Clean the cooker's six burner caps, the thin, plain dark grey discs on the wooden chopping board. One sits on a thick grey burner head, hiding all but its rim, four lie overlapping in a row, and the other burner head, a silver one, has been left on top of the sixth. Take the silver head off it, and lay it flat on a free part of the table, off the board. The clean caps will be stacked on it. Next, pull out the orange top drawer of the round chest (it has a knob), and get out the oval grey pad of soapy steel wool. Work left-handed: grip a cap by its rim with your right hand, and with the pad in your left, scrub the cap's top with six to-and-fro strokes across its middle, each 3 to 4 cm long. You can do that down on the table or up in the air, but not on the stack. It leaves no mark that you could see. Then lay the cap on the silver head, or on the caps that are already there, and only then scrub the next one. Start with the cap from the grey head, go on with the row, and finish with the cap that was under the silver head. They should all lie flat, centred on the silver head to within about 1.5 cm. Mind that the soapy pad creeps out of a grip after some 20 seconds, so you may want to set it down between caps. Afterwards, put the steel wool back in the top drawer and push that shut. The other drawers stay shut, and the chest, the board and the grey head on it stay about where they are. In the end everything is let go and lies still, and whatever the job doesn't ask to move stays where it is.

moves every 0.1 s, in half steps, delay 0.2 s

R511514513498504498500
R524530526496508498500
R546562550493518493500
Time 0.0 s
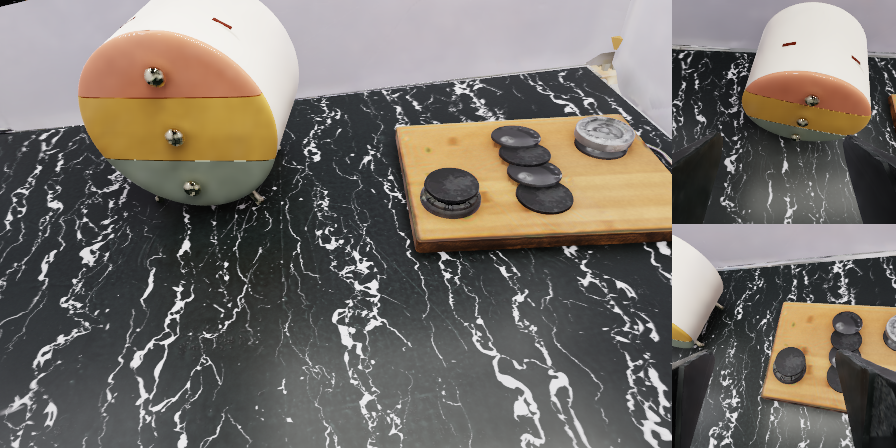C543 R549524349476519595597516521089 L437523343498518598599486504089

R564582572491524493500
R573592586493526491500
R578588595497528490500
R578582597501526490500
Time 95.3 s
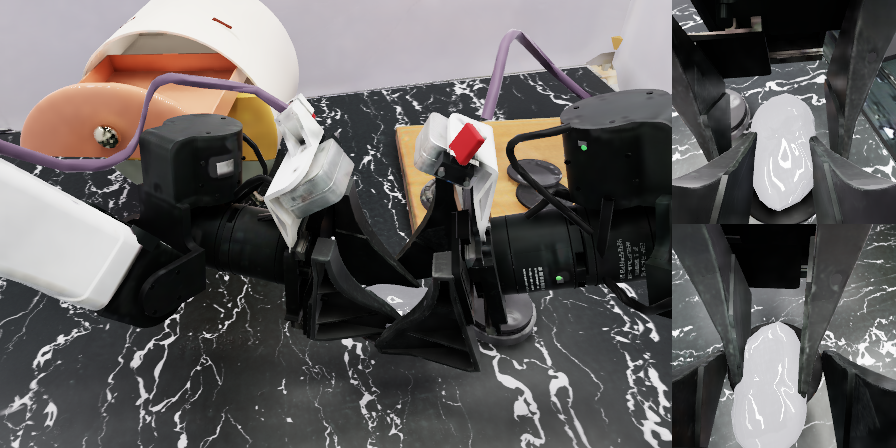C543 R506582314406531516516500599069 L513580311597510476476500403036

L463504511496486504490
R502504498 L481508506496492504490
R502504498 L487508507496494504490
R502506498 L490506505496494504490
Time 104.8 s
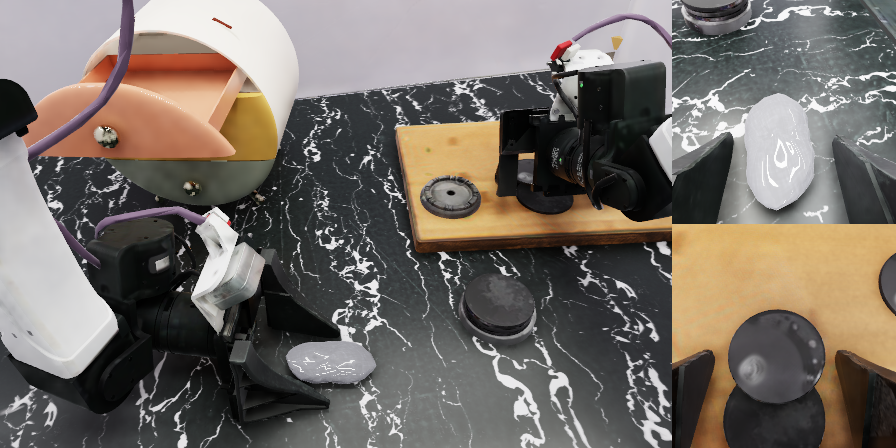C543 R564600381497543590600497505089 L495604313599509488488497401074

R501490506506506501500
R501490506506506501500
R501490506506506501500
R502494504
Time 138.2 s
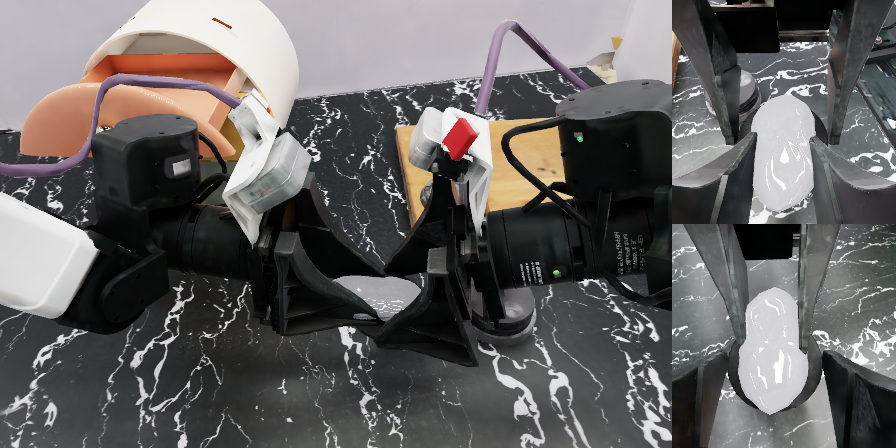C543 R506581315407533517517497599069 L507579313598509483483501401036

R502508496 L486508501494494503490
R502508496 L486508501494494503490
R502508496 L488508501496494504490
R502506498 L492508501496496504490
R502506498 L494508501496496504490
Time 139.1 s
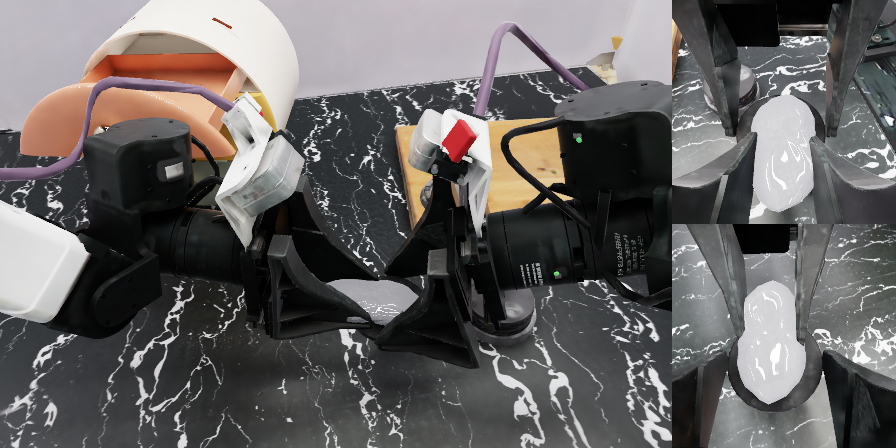C543 R506582315407533516517498599069 L505579313598510485485499401036

R500518498 L498478502
R500526498 L496470504
R500536500 L494464505
R527538510496504498490 L481468512502496496490
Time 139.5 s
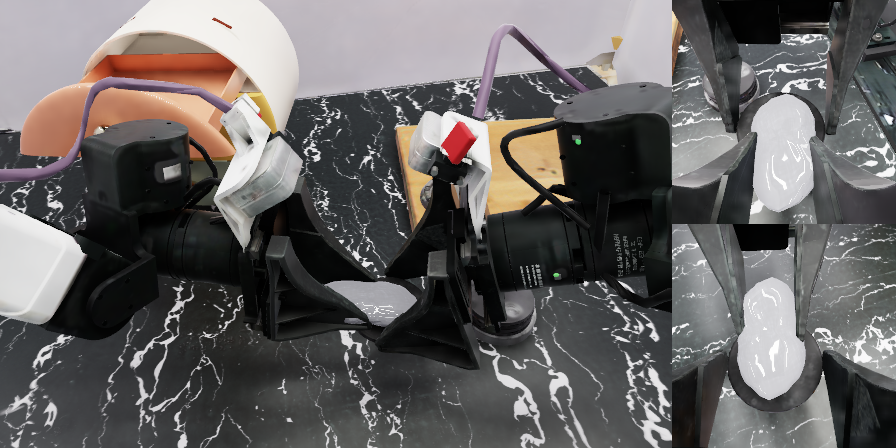C543 R506582315407533516516498599069 L505580313598511486486498401036

R556538523494508496490 L468472517507492493490
R597538536493512493490 L464492521511490491490
R621540544493512493490 L466514517513490489490
R629538539493510493490 L485548511515496489490
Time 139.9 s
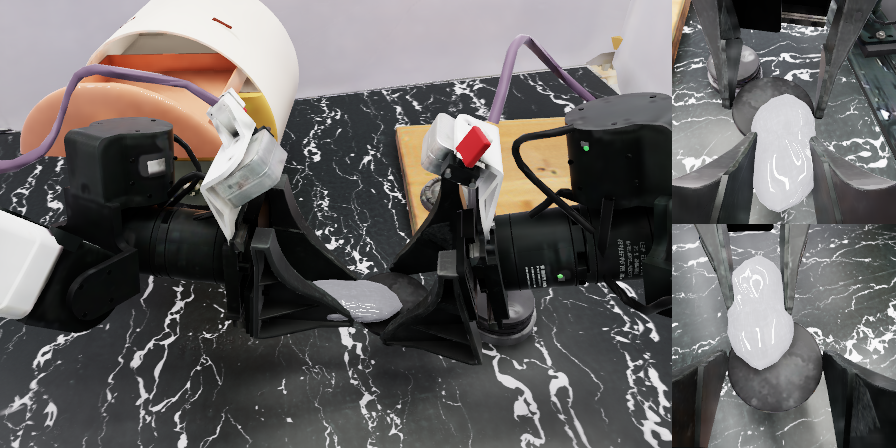C543 R510583319407530519519496598069 L500580315599513491492492401036

R628550527487504493490 L501572510519502488490
R598566502481498492490 L513568515523506486490
R567570488478492496490 L516550519529506484490
R528576472478488498490 L518520526536506481490
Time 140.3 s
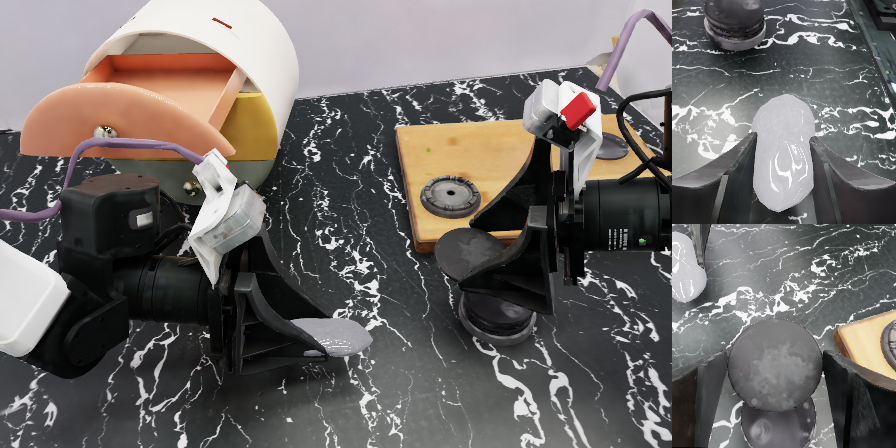C543 R530584332410529534532491594069 L495596313599516495498483401036

R509578467478488498490 L518508526538506481490
R501562468482492500490 L516500521529504484490
R501546470484494501490 L512498519521502490490
R503534468484496501490 L511496517512500495539
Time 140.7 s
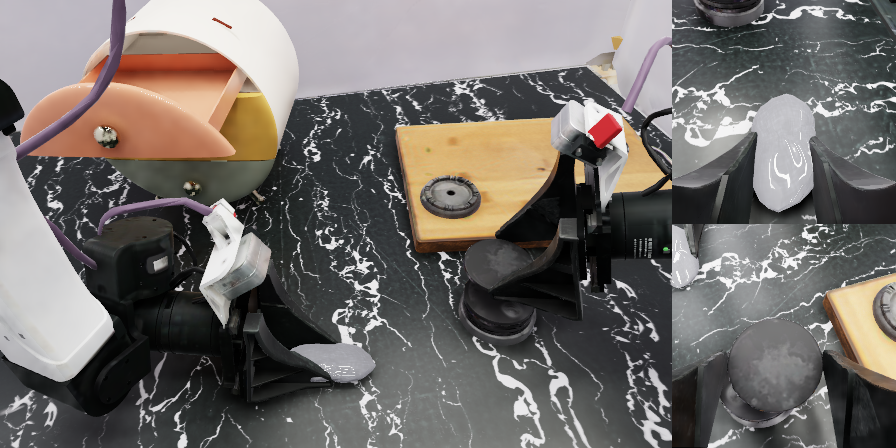C543 R536590333410531531530492595069 L495604314599511494495491401036

R503530470482498500490 L511496517508498497539
R503534468480498500490 L511496517506498497533
R503534468478498500490 L511496517506498499500
R503532468478498498490 L509496515
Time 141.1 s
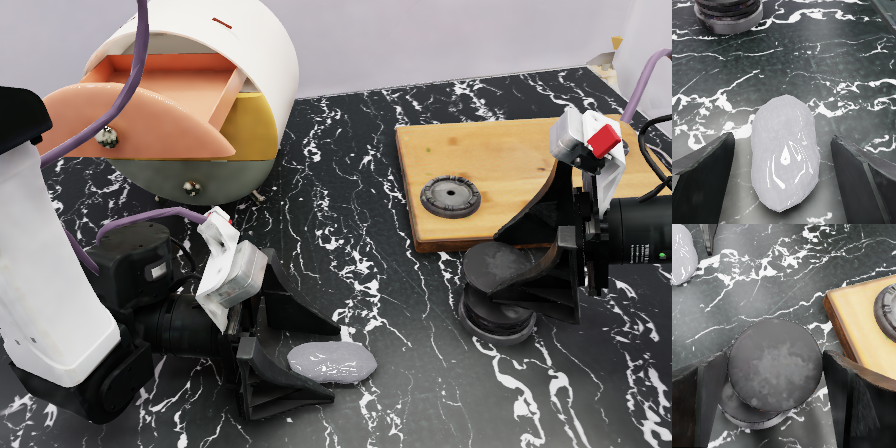C543 R536591333409530530529490595069 L496604314599509493493496400073

R502526474482500498490 L507496513
R502518480486500499490 L507496509
R501512486490500499490 L505496506
R501504494 L504496504
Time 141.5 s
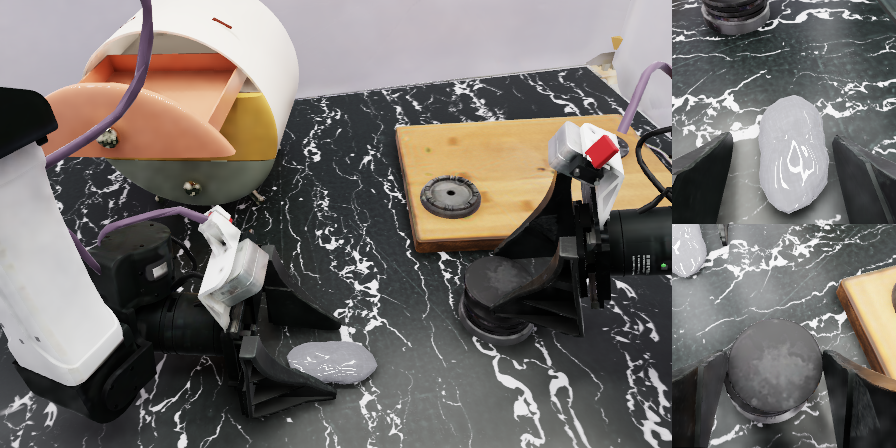C543 R536594330409532528528496596069 L496604315599509495495497400074

R500500500 L499496494500504498500
R500498504 L493496487500508498500
R499496506 L490496479500512498500
R499496506 L486496473500514498500
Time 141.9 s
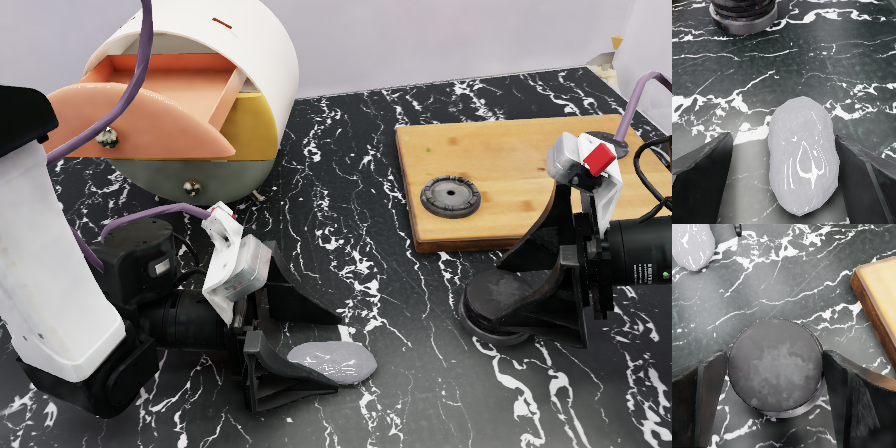C543 R536596328410533526528500596069 L496604317599509496496498400074

R499496506 L488496473500514498500
R499496506 L490496473500512500500
R499496506 L492496475498510500500
R499496506 L492496477498510500500
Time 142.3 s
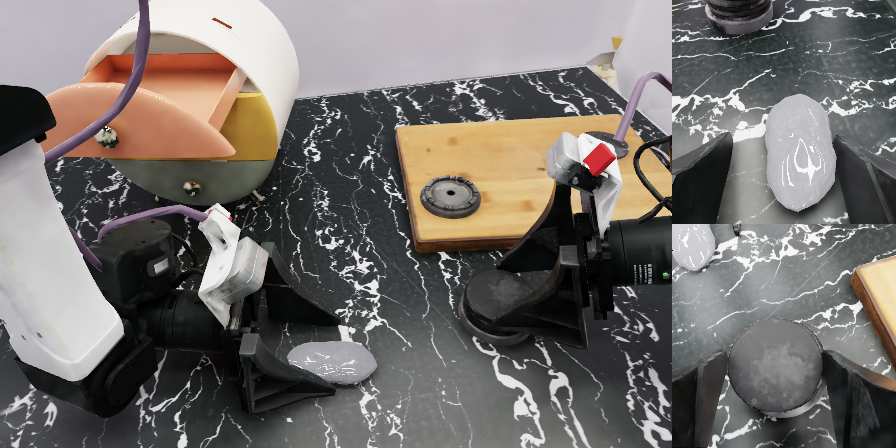C543 R536596328410533526528500596069 L496604316599509494494499400074

R499496506 L492496477498510500500
R499496506 L494496477498510500500
R499496506 L494496479498508500500
R500496504 L495496484498506498500
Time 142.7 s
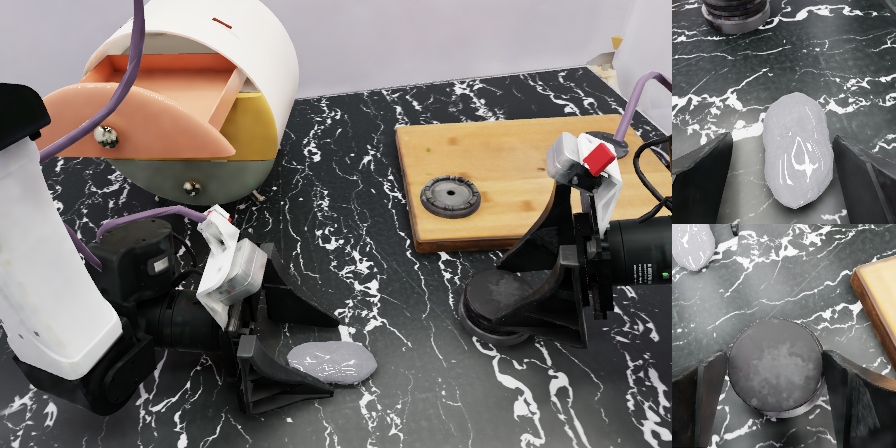C543 R536596328410533526528500596069 L495604316599509492493499400074

R500496504 L497496488
L499496494
hold
L502496502
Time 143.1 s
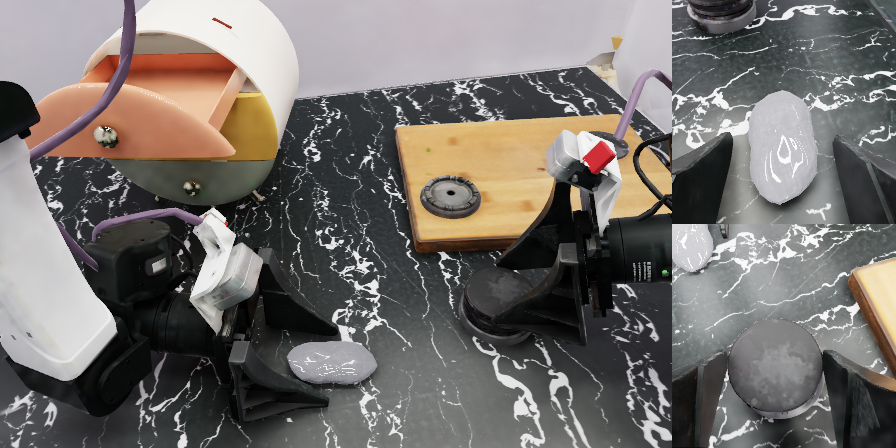C543 R536596329409533527528499596069 L494604313599509489489497401074

L502496504
L502496504
L501498506
L501498506
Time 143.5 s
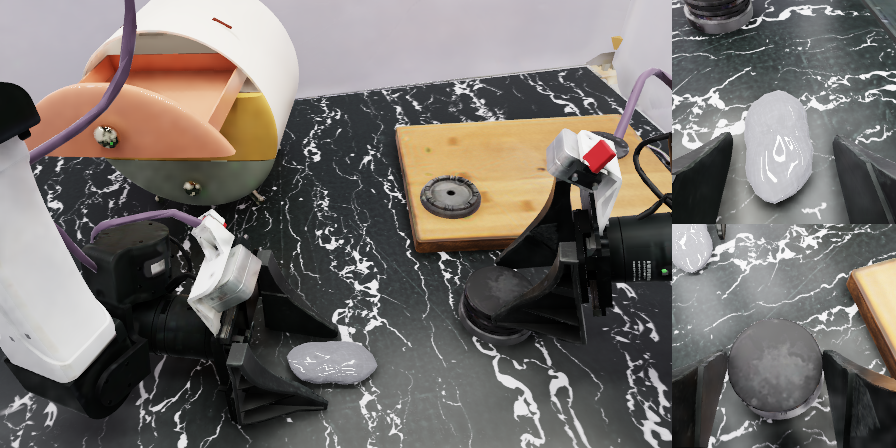C543 R536596329409533527528499596069 L494604313599509489489497401074

L501498506
L501498506
L501498506
L502500504
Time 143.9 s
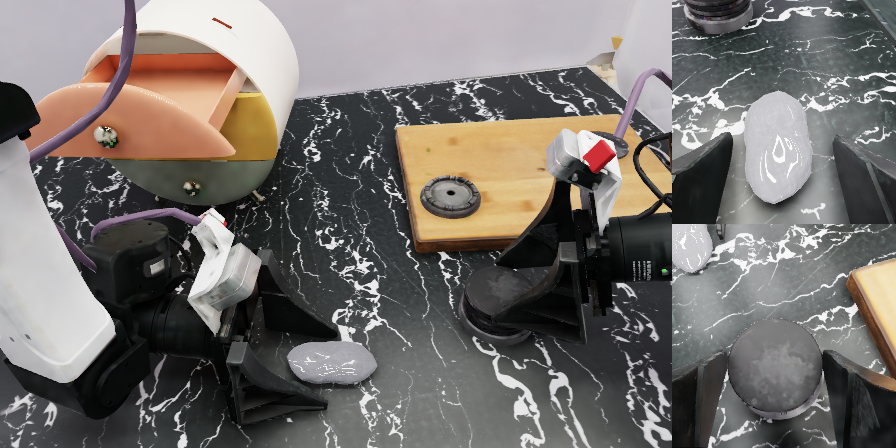C543 R536596329409533527528499596069 L494604313599509489489496401074

L502500504
L502500504
L502500504
L502500504
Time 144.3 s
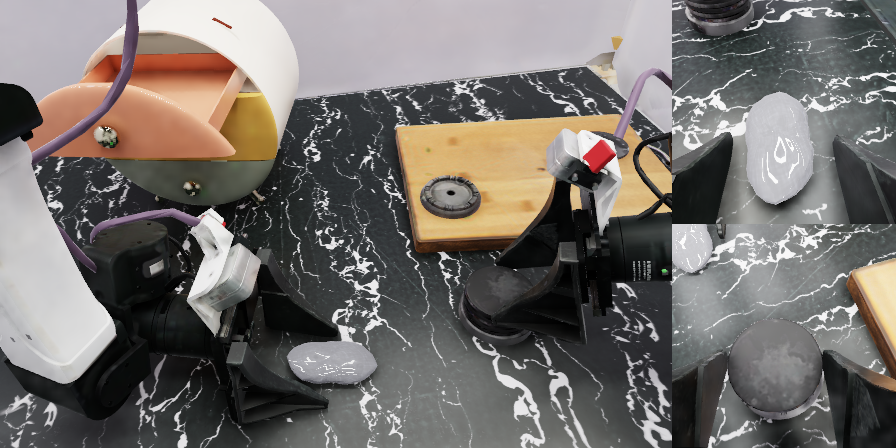C543 R536596329409533527528499596069 L494603313599508489489497401074

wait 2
L502500504
L502498504
hold
R500502498
R500504498
R500504498500500500521
R500504498500500500521
R500504498500500500518
R500506496
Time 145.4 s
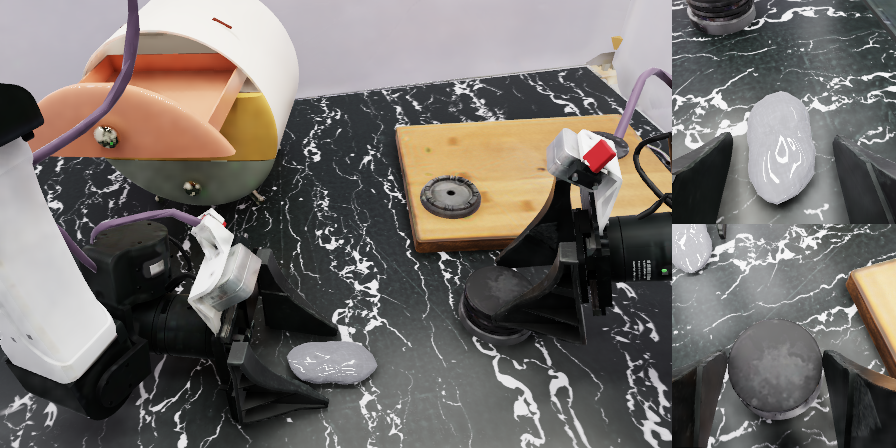C543 R536595329409533527528499596078 L494604313599509489490497401074

R500482498
R502458498
R531448535496520500500
R560448571496536502500
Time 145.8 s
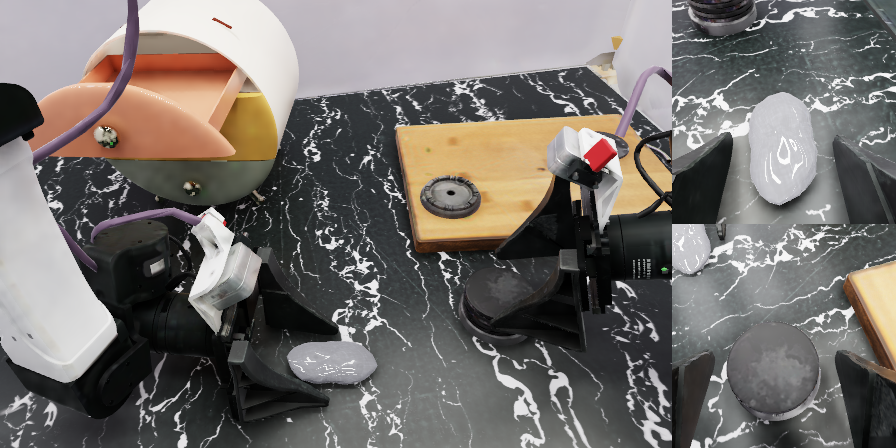C543 R536594330409532527528498596089 L495603313599509489490498401074

R592480604490556501500
R606504621484566503500
R611514636486572501500
R618508650494576499500
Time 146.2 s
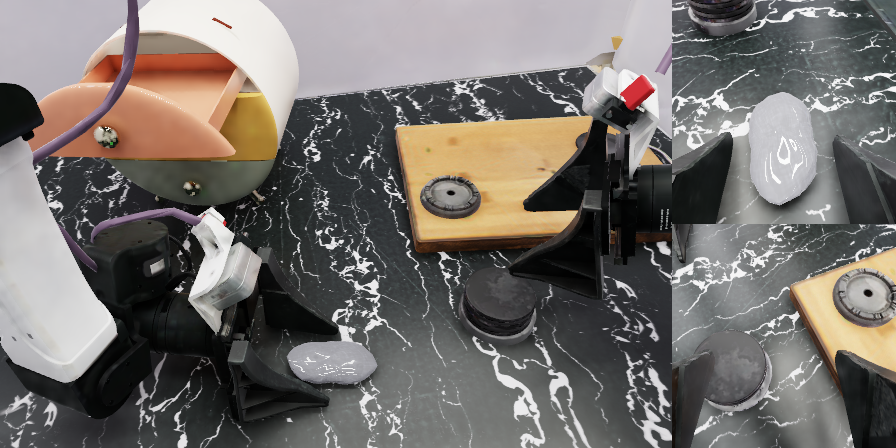C543 R545586340414530542543495590089 L495603313599509489490498401074

R623498659500580498500
R629494663502582498500
R633492664502584498500
R637492664502586498500
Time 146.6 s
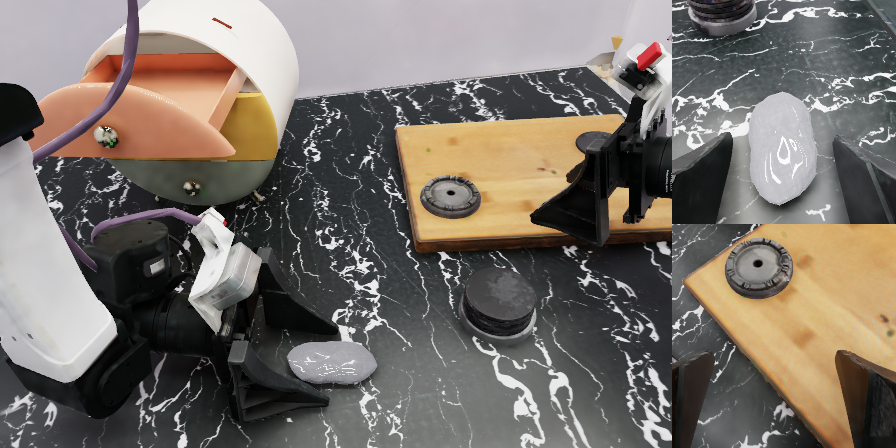C543 R560589360432533565569500572089 L495604313599509489490498401074

R639492660502586498500
R640494654502588498500
R622512625502576498500
R604528595502564500500
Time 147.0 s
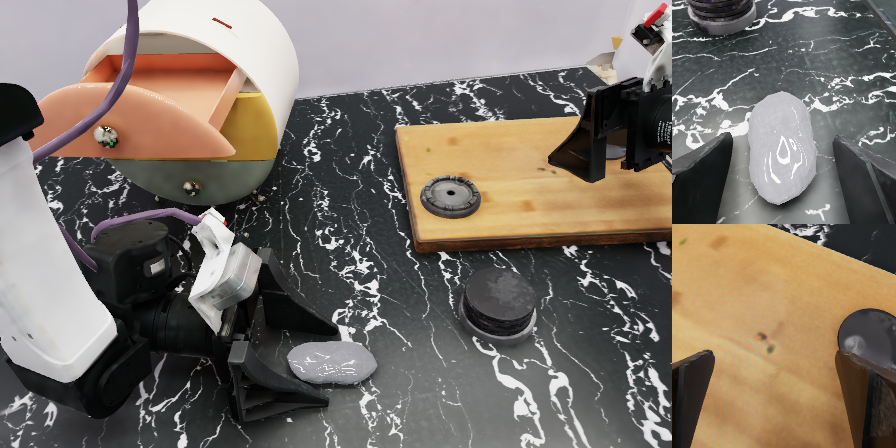C543 R577589383458534584590499545089 L495604313599509489490497401074

R572546554502546500500
R548552530502532500500
R533538517506522499500
R525524514508516499500
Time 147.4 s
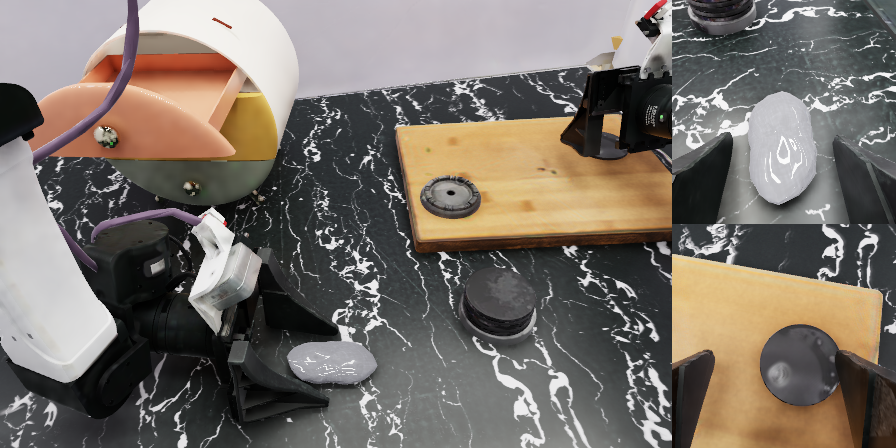C543 R588595396480536591598500522089 L495604313599509489490497401074

R521512510506514499500
R518510505502512498500
R516510501500512500500
R516510501500512500500
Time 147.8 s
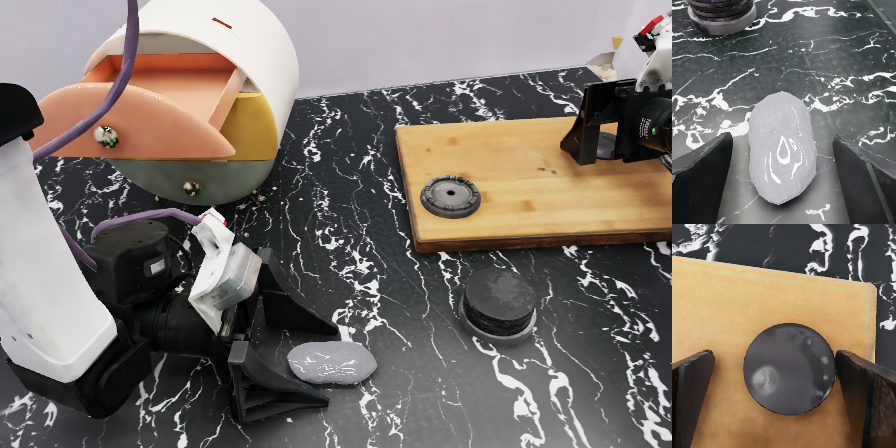C543 R590598398483534593598498519089 L495604313599509489490497401074

R514510501500510500500
R514510501500510500500
R512508499500510500500
R510504499500508500500
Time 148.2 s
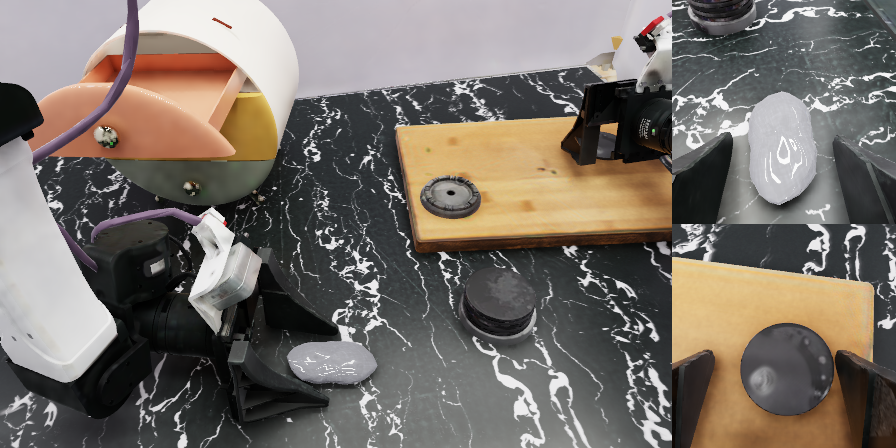C543 R590599398484534593598498518089 L495604313599509489490497401074

R506502499
hold
hold
R498502498
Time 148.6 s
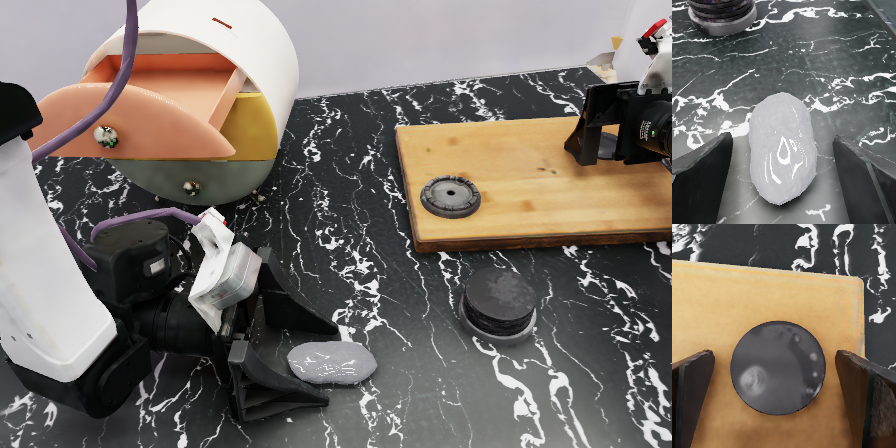C543 R592599398488533593599498513089 L495603313599509489490498401074

hold
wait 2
R498502500500498500467
R498502500500498500467
R498500500500498500475
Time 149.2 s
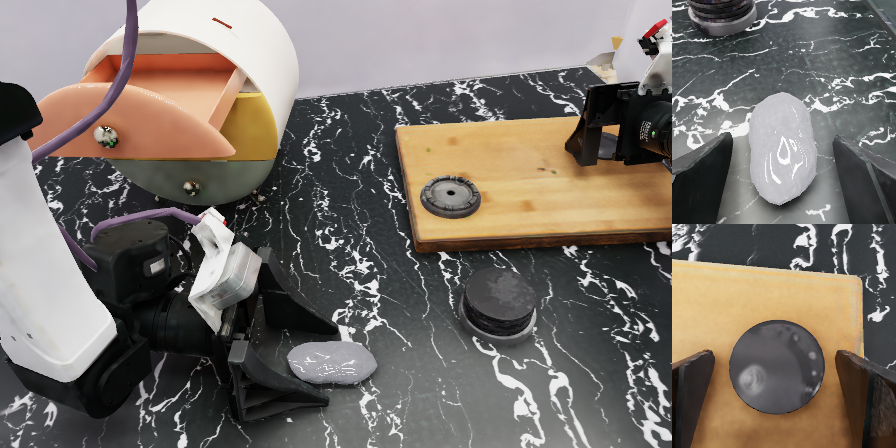C543 R592600398488533594599498513084 L495603313599509489490498401074

R498502500500498500487
R498500500500498500487
R498500500500498500487
R498476500
R498452500
R485422487500492500490
R474392474500488500490
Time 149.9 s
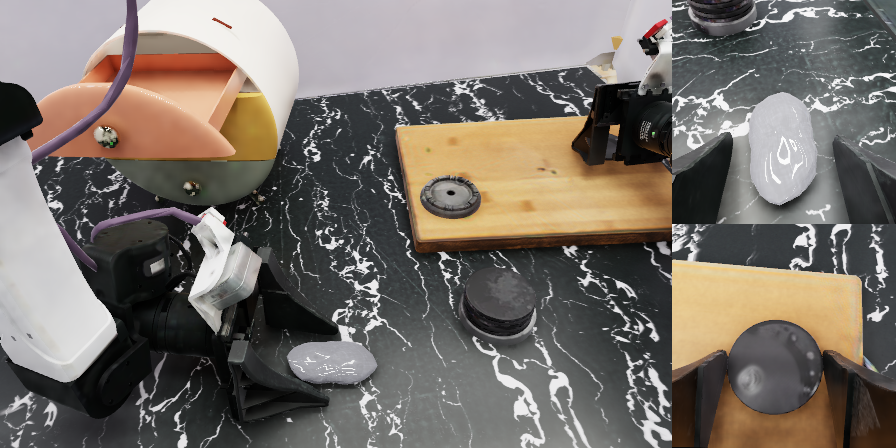C543 R592600398489534594599498513069 L495603313599509489490498401074

R437392440504470498490
R405412408506456499490
R380454375502442498490 L500502500500500500460
R363480366500434498490 L500502500500500500460
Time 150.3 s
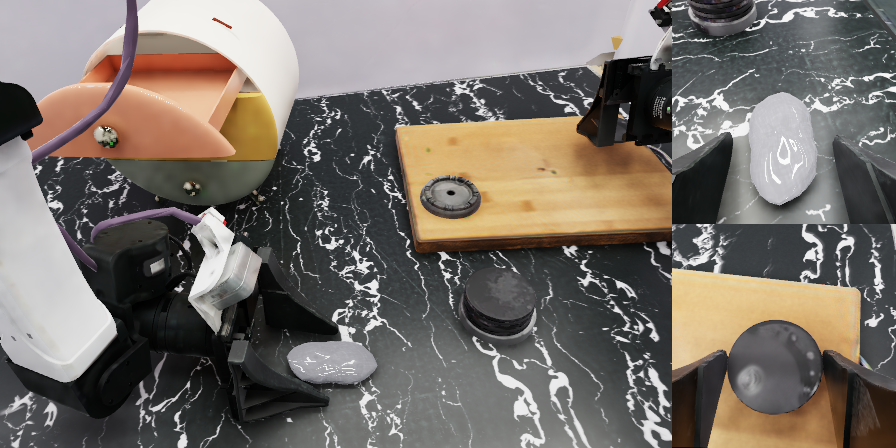C543 R589589393484534593598499518069 L495603313599509489490498401074

R357480368502430498490 L500502500500500500460
R356470370506428499490 L500502500500500500486
R359466368508428499490 L500502500500500500488
R361470366508430499490 L500502500500500500489
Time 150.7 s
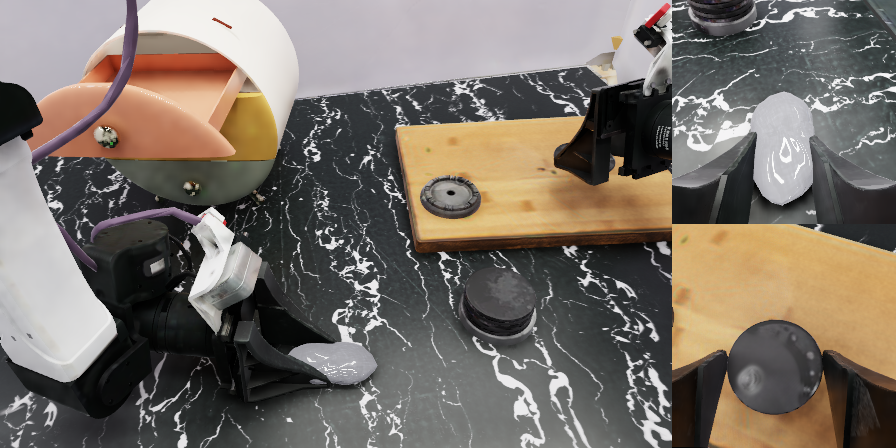C543 R571588373459536584590501543069 L495603313599509489490498401037

R361478360506430499490 L500502500500500500489
R364484356504430500490
R368488354502432500490 L502474498
R372492355500432500490 L504446500
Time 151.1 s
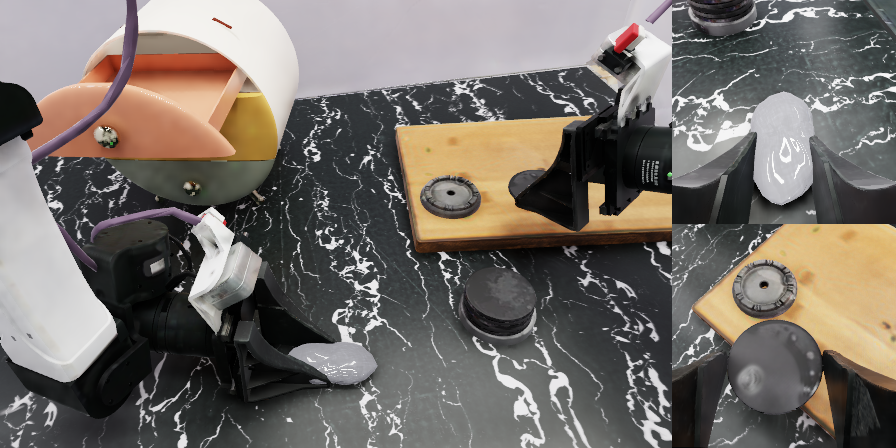C543 R550584354434533568572499570069 L495603313599509489490498401036

R374494353500434500490 L510402501
R378496353498436500490 L512372499
R381498366498442500490 L512366495492498503490
R384496380498448500490 L515372491485498507490
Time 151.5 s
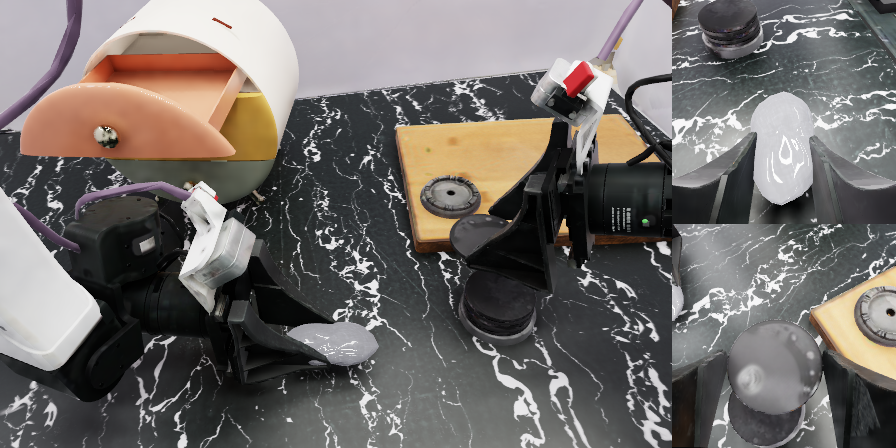C543 R529582333415532542544498590069 L495593314599507490490503401036

R402498428498468498490 L529412490477502512490
R416496471498486500490 L547448490473504516490
R449488508 L545514490471504516490
R468472525507508507490 L531564491473502516490
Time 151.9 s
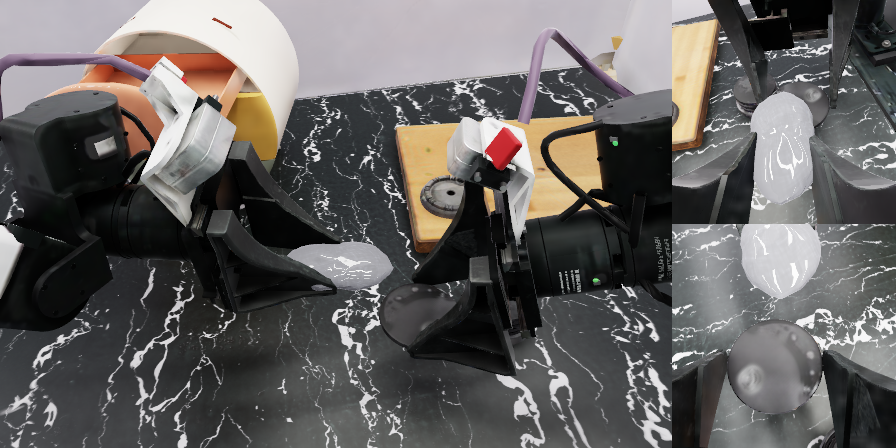C543 R511584313407534514515500599069 L499569315599505489488511401036

R482460527511508509490 L510590497477498512490
R484460521511504509490 L502594500481496510490
R487464517509502507490 L498564496490496505490
R487464515509502507490 L499540494494498501490
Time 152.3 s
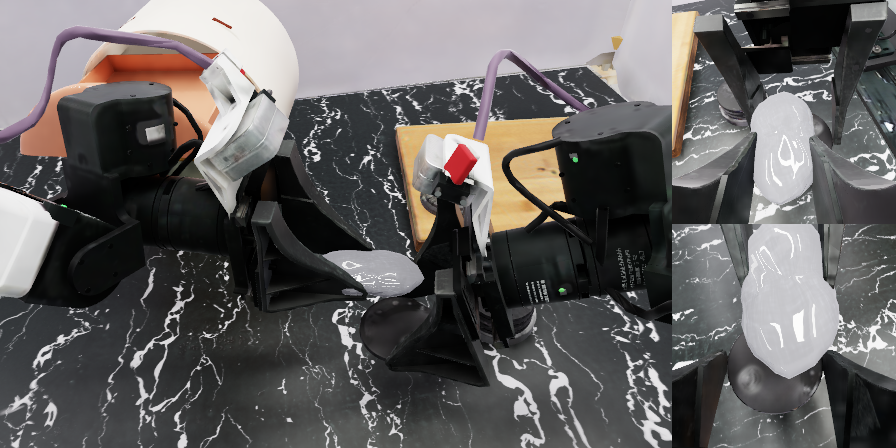C543 R508586313408536514516502599069 L504574315598509485485502401036

R487468513507502507490 L499522494
R494480505506500504490 L499518494
R498490502 L497520492492498503490
R500496500 L497522490490498503490
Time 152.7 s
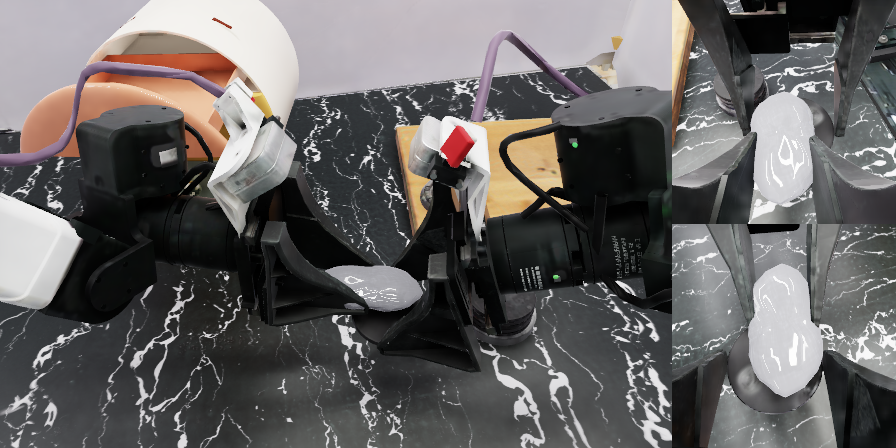C543 R507583315407534516517499599069 L504577315598510486485502401036

L497522490490498503490
L499518492492500503490
L500506496
L500504498
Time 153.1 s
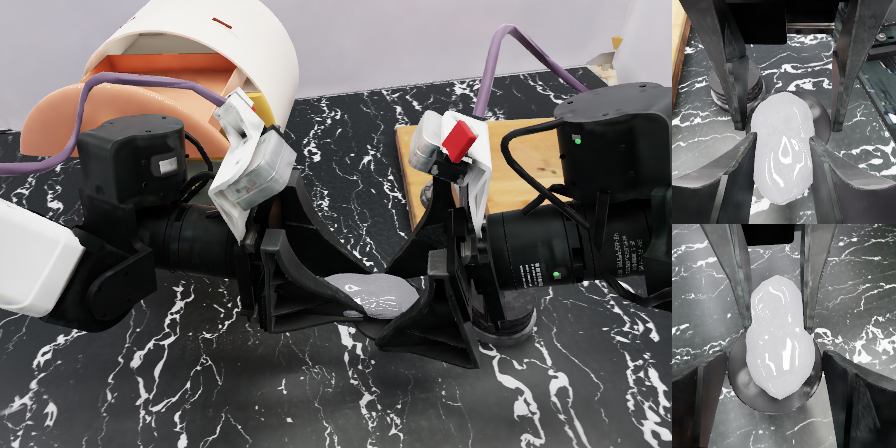C543 R506582315407533516517499599069 L504579314599510486486499401036

L500504498
L500504498
L500504498
L500504498
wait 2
L531502493500510500490
L561500487502518500490
L569506486502520500490
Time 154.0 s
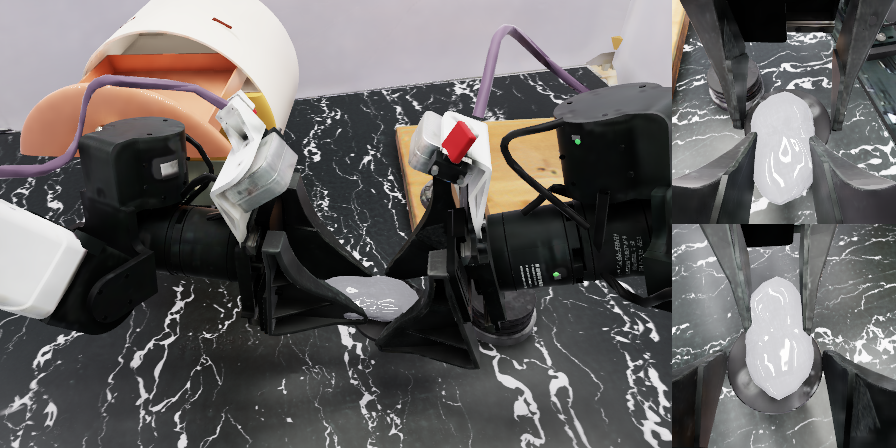C543 R506582315407533516517499599069 L504580314598510486486498401036

R498492502 L561512491500518500490
R498492502 L495508508498498502490
R496492504 L442504519498482502490
R496488504504500504490 L426494520500476500490
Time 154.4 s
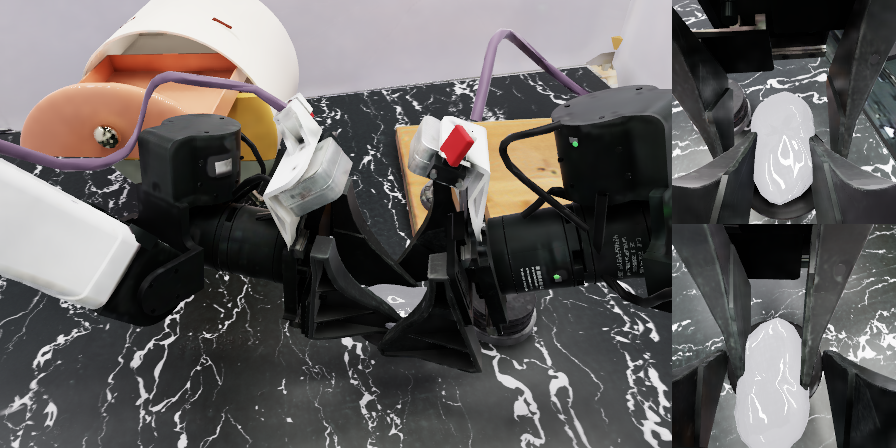C543 R507583314408535516517500599069 L513581312597510476476498403036

R496490504 L424488516500476500490
R498492502 L488494505502494500490
L547502492502512500490
L565510489500518500490
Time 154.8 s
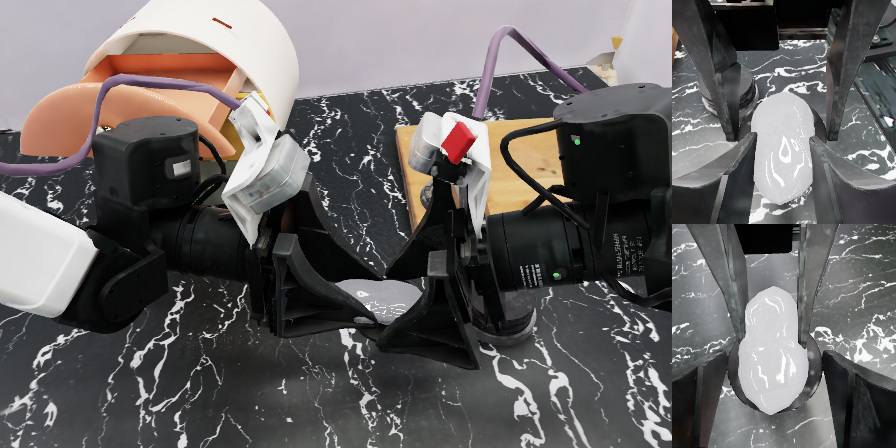C543 R506582315407533516517499599069 L506579313598510483483499401036

L565518493500518502490
L498514506496498504490
R498496502 L440506517496480504490
R498494502 L424498518498476502490
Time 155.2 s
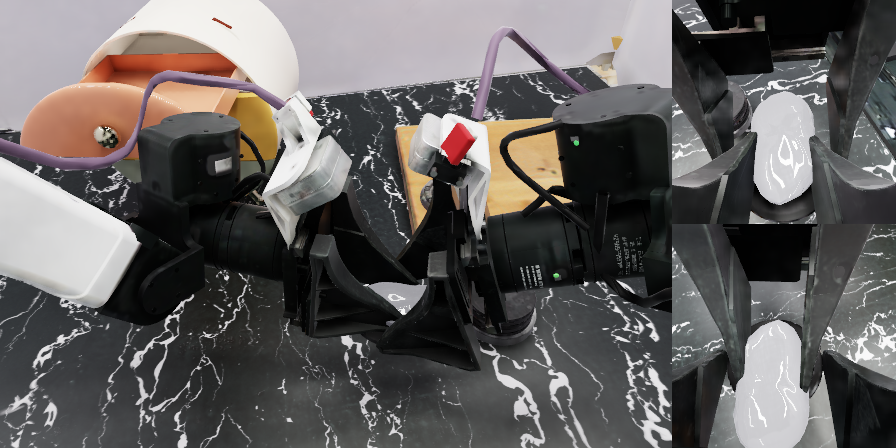C543 R507583315407534516517500599069 L513580312597510476476500403036

R498494502 L422492516500476502490
L489498507500494500490
L547504492500512500490
R502506496 L565512489500518502490
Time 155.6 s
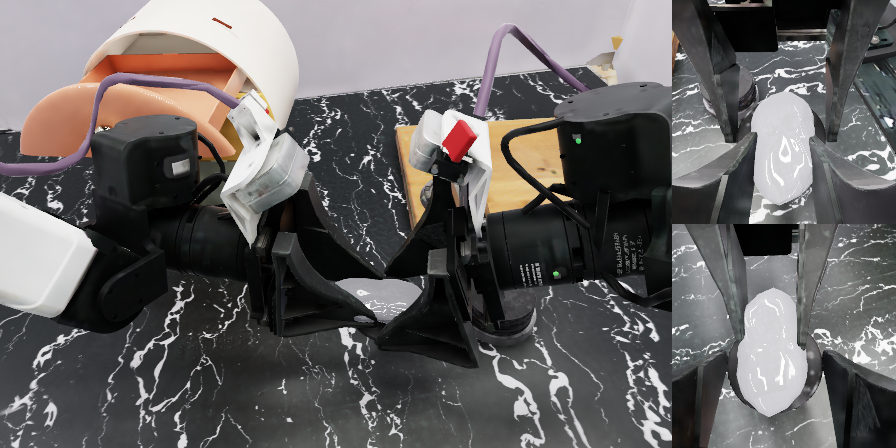C543 R506582315407533516517498599069 L506579313598510483483499401036

R500502498 L565516493500516502490
L498512506498498502490
L440508517496480504490
L424500520498476502490
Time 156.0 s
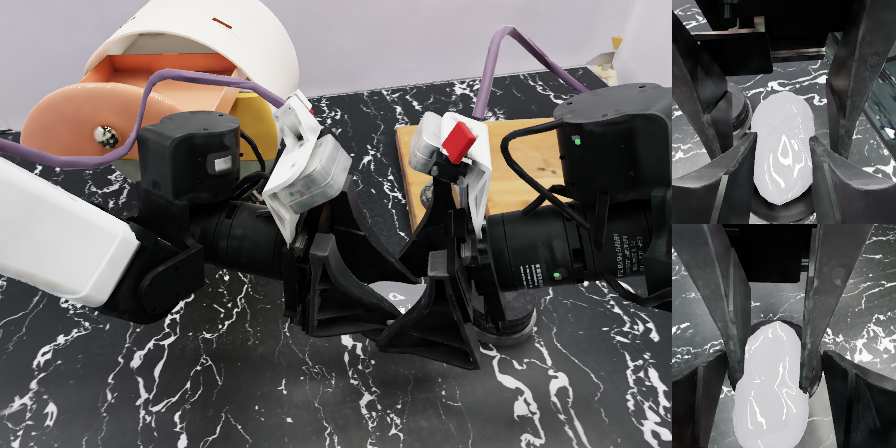C543 R507582315407534516517499599069 L513580312597509476476500403036

L422494516498476502490
L488498505500494502490
L547504492500512500490
R502506498 L563512489500518502490
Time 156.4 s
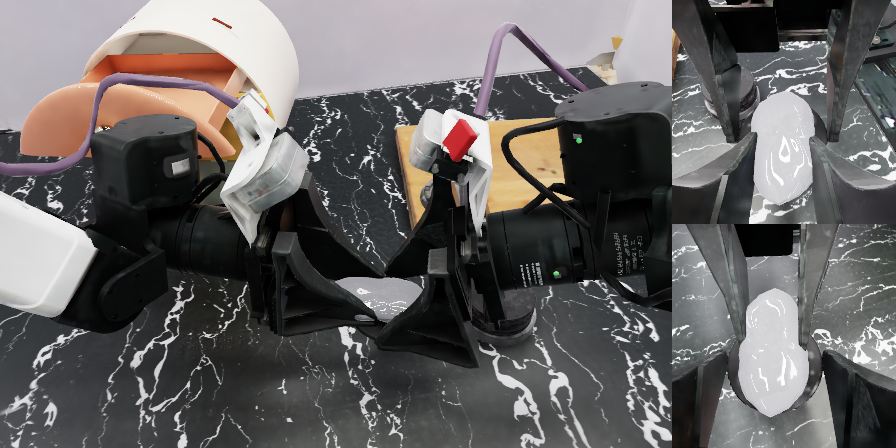C543 R506581315407533516517498599069 L506579313598509483483500401036

R502504498 L565520493498516502490
L498514506496498504490
L443508515494482503490
R498496502 L424498518498476502490
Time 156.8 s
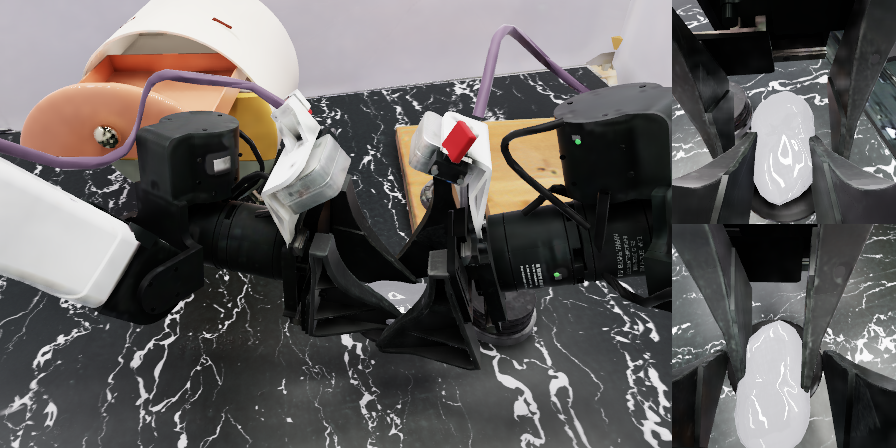C543 R507582315407534516517500599069 L513580312597509476476500403036

R498496502 L423492514498476502490
L488498505500494500490
L547504492500512500490
R502506498 L565512489500518502490
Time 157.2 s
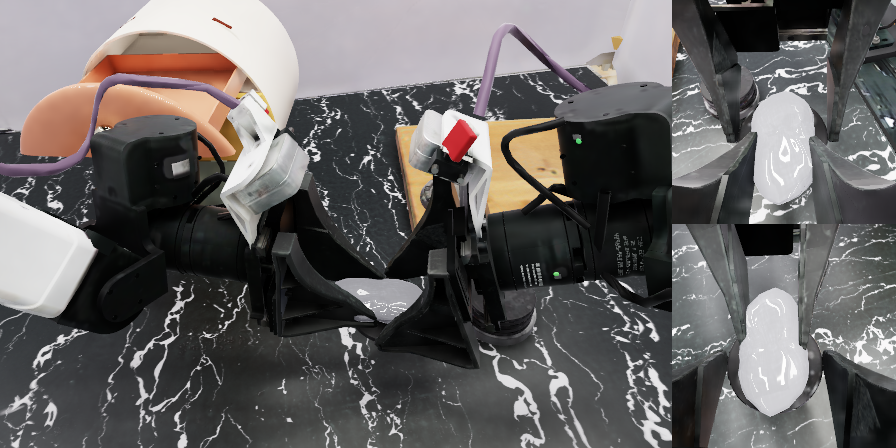C543 R506582315407533516517499599069 L506579313598509483483500401036

L565518493498516502490
L498512506496498504490
L440508517494482503490
L424500518496476502490
